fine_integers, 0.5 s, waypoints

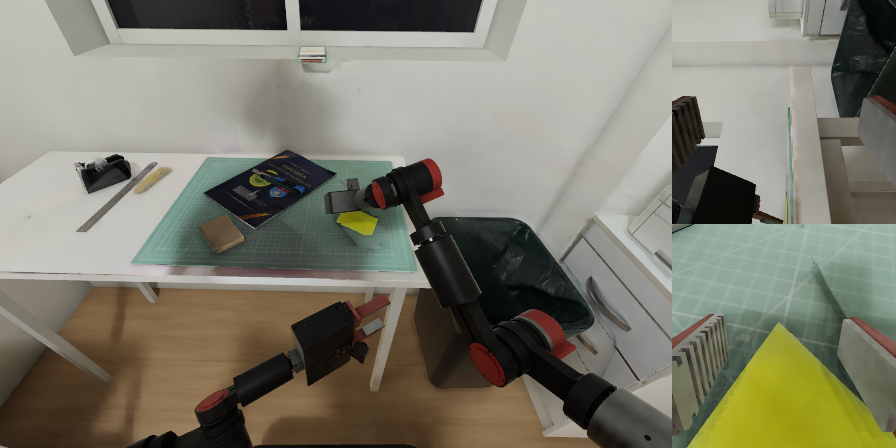R 693 -38 26, 74 13 -66, 17 -98 0, 51. L 388 -82 9, 50 -86 -1, 0 1 -100, 70. Base. Head 0 42. Camera 105 0 487, 74 -1 -67, 0 -100 1
69315,-3817,2582,-27811,-2438,-12690,5098,38816,-8185,945,-5172,19331,-19172,7000,0,0,0,-3,7340

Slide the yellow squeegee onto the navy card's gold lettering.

69440,-4028,1901,-27814,-2452,-12595,4857,38805,-8189,967,-5325,19308,-19232,7000,-24,31,5,0,7325
